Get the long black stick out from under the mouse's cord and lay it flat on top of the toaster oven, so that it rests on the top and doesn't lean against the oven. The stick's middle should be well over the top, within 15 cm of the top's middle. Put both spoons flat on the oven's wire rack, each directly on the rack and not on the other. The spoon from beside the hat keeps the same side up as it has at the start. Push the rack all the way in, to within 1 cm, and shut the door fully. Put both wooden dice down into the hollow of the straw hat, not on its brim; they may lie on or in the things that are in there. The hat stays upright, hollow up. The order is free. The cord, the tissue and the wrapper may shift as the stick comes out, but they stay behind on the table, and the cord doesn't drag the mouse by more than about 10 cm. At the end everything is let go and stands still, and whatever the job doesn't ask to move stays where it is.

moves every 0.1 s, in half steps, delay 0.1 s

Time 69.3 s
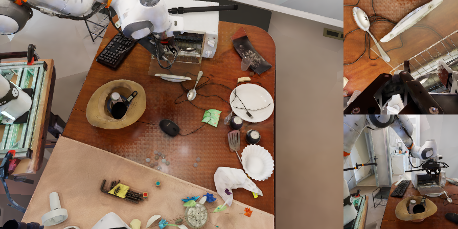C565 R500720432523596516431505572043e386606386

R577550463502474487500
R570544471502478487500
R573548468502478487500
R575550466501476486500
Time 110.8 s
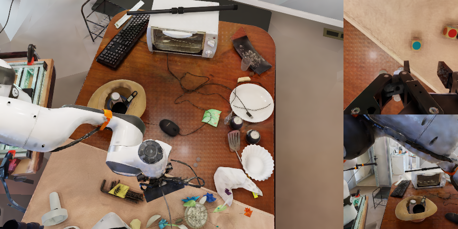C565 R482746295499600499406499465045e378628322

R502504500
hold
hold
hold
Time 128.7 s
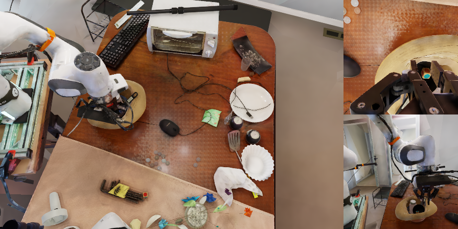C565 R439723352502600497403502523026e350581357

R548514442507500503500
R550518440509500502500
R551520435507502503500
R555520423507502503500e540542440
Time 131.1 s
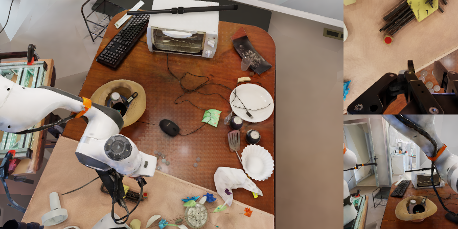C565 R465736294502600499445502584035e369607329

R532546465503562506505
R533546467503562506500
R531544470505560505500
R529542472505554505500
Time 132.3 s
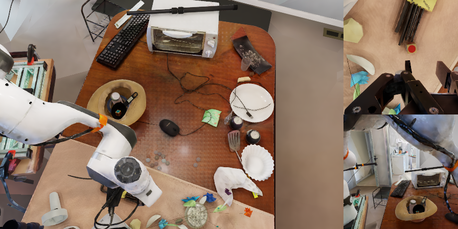C565 R472743282503600499500501600041e377617328

R512526500501516506500
R509524504501512506500
R509522506501510506500
R507522507503508506500
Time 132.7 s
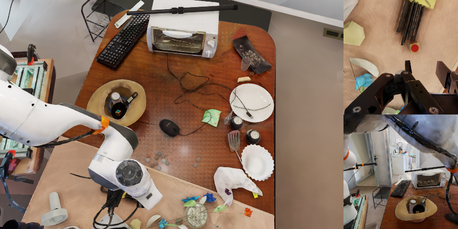C565 R472744281503600499505501600041e378619328

R507522507503508506500
R505520505503506506500
R505514503
R504508501
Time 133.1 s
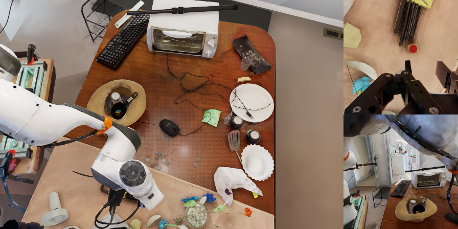C565 R473746282500600500508500600041e380621328

hold
R500496498
R496496499
R496496501
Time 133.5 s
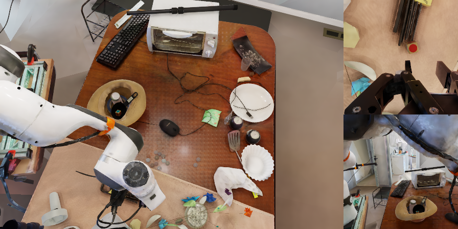C565 R474747282500600501508499600041e381623328

R496498501
R496498503
R496498503
R496498503
R496498503
R496498503
R496498503
R496498503
R496498503
R496498503
R496498503
R496496501
R498496500
R498496500
hold
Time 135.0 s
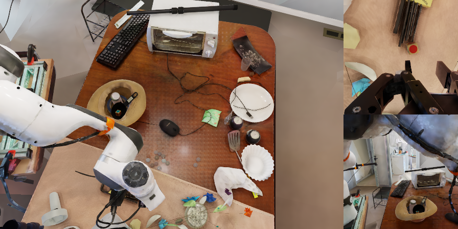C565 R473747282500600501509499600041e381622328

hold
hold
hold
hold
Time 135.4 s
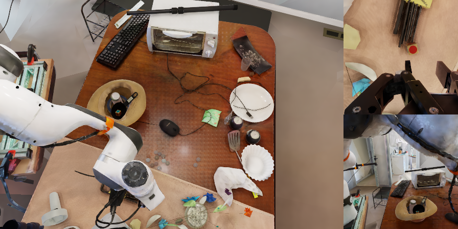C565 R473746282499600501508499600041e380622328

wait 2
R498514498500482498500
R494526499498466498500
R491538498498454498500
R493546493498448498500
R496560491498448498500
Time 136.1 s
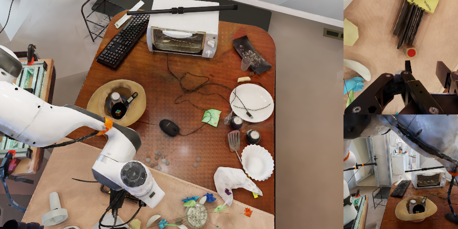C565 R472748283499600501497498600041e380622328

R500570490497452496500
R504560489497466496500
R508558490497480496500
R512552490497488496500
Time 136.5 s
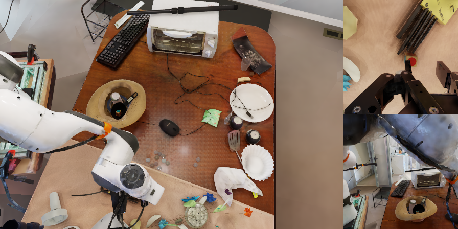C565 R469755283498600502473498596041e380625325

R516548489495494497500
R518544486495496497500
R519538484495496497500
R519536482495496497500
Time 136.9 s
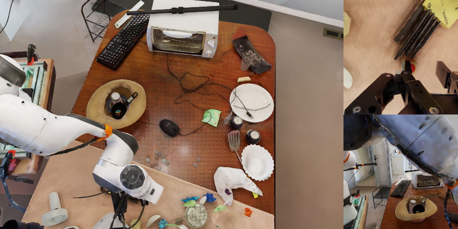C565 R468760284498600502470497595041e380628324

R521534482495498497500
R521536482495498497500
R519540484495498497500
R517542485495498497500
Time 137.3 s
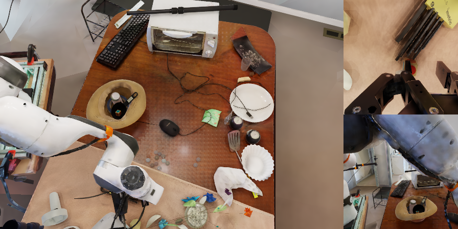C565 R468762283499600502470497595041e380629324

R516542487495498497500
R516542487495498497500
R516542487495498497500
R516542487495498497500
R516542487495498497460
R516542487495498497460
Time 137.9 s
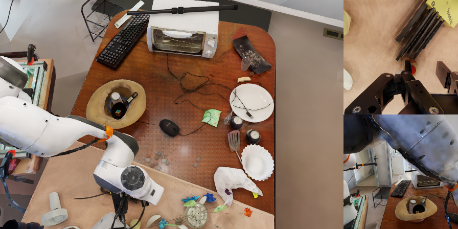C565 R469762283499600502470498595040e380629324

R514542487495498497463
R511544492498498498472
R508544499498498500482
R505544505500498500491
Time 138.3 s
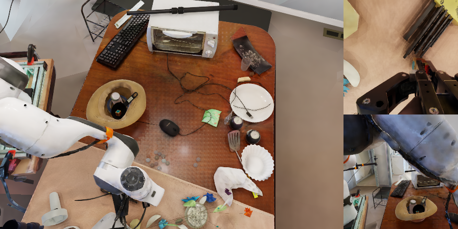C565 R470761281500600500470500595005e381630324

R501542508
R501542508
R501542508
R501542508
R501542508
R501542508
R501542508
R501542508
R501542508
R501542508
R501542508
R501542508
R501542508
R501542508
R501542508
R501510508
R501476508500496502500
R502466510500484502524
R500456508500474502524
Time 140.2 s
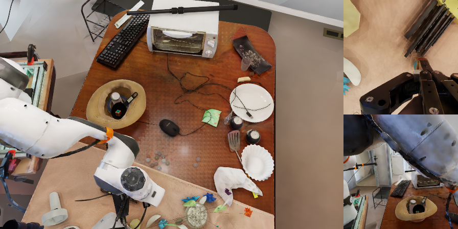C565 R471761281501600500469500595002e381630324

R495450505500466502540
R488450502499462504534
R482462503499472504524
R480474504499482506515
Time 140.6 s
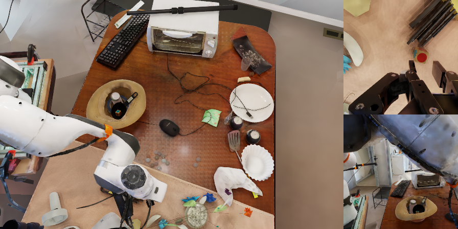C565 R473756282502600500455501589035e380628323

R481484506499490506506
R483490505499494506500
R484490503
R484490503
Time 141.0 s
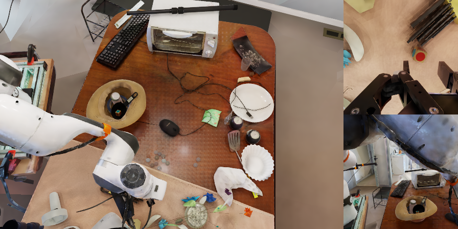C565 R472754282502600500451501587046e379626323

R488490500
R492490501
R496494501
hold
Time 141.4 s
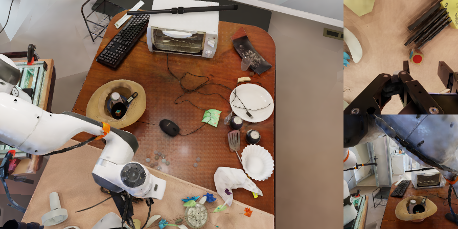C565 R471753282500600500450500586046e378625324

hold
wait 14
R504524497
R504542497
R506548497
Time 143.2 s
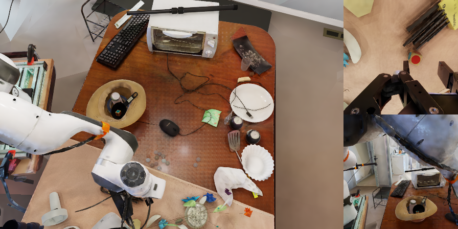C565 R470754283499600500449499586046e378625324

R507552493
R510548490
R512542490
R512534488
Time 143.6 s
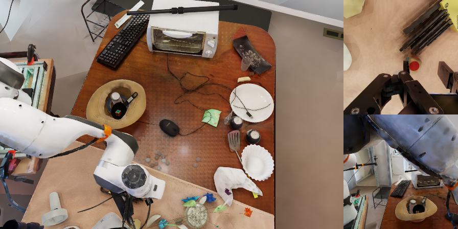C565 R469760283499600502449498586046e379629323

R512524488
R512522488
R510522488
R510524488
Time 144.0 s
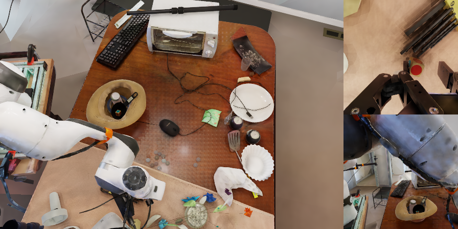C565 R470763283499600502450498586046e380632322

R510526490
R510522490
R510516488
R510510488
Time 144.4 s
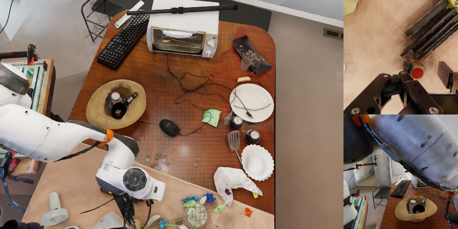C565 R470766283499600502450497586046e380634322

R510506488
R508506490
R508506490495500497460
R507506493496500499460
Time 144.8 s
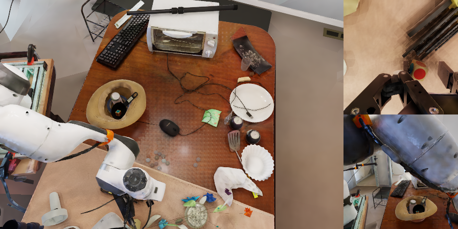C565 R470766283500600502450498586044e381634322

R505506495498502498460
R504504497498502500467
R502500500500502500477
R500500502500502500481
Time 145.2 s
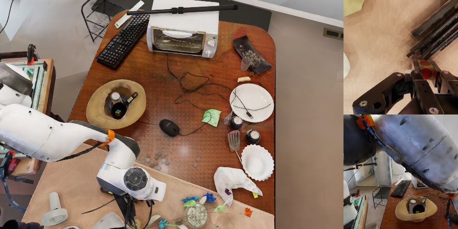C565 R471767282500600500449500586019e381635322

R498500502502502500481
R498500502502502500481
hold
hold
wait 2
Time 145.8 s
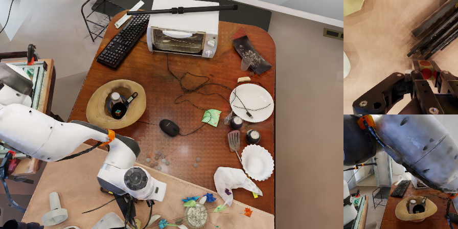C565 R471767282500600500450500586019e381635322

hold
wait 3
R497452505
R496404509
R484368536
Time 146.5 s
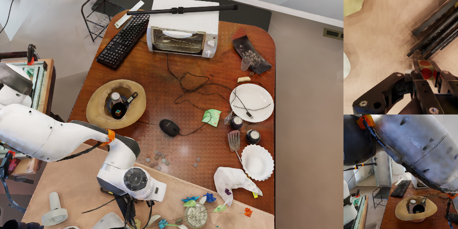C565 R472766282501600500450500587019e381634323

R467342563
R457376563501498506490
R437392589500498508490
R425408610500500508490
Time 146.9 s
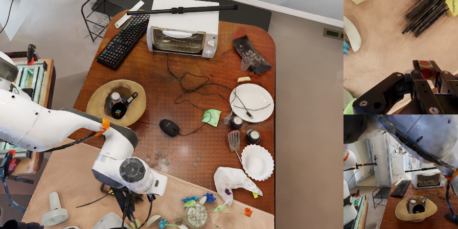C565 R473749286503600500450502587019e377622325

R422420616501500508490
R427422611
R431424600
R442440572
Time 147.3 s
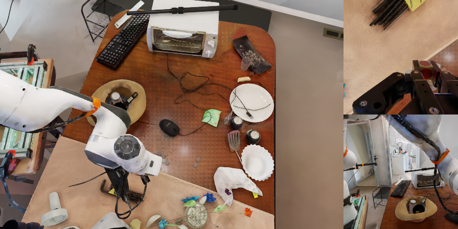C565 R467740301500600502450499587019e373609331

R444444570496498501490
R445446573
R444444582498496498490
R452450568
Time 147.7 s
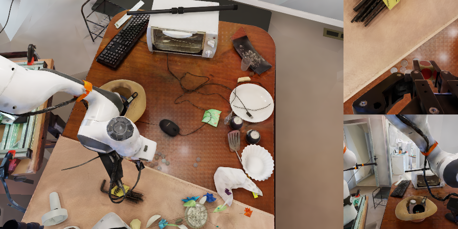C565 R463733312500600502449499586019e369600337

R450452570496492499490
R449454573496488501490
R446454583496484501490
R452460570496486499490
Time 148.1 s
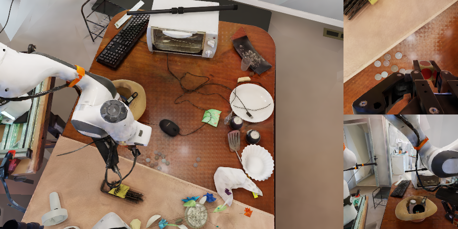C565 R458728322500600502446498584019e365594342

R450464570496482499490
R447466573496476499490
R444470582498468498490
R453472564498472498490
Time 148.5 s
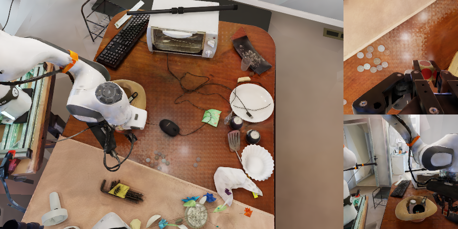C565 R454725334500600502439499579019e361589348

R451476564496468499490
R451480566496462499490
R453486564496462499490
R452488570498458498490
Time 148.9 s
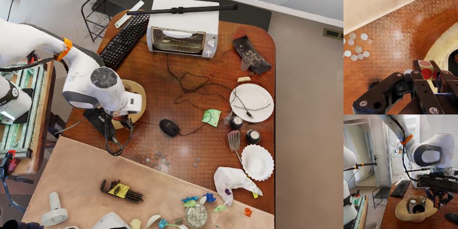C565 R450723345499600502428498570019e358585353

R451488574496454499490
R455488561495458497490e468474555
R455488563495458497490
R457488561495458497490
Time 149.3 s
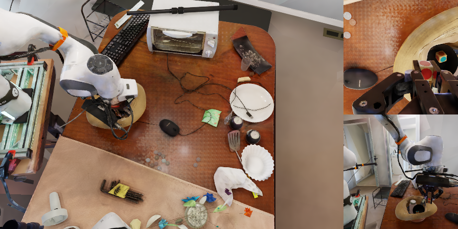C565 R445724357499600502417498555019e355583358

R458488559495460497490
R467488541495470497490
R471490532495472497490
R475490527496476499490
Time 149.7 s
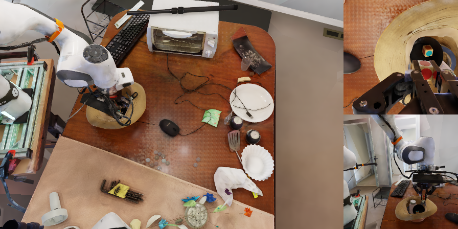C565 R441723366499600502409499541019e353581362

R477492527496476499490
R479492526496478499490
R480490522495480497490
R481490520495482497490
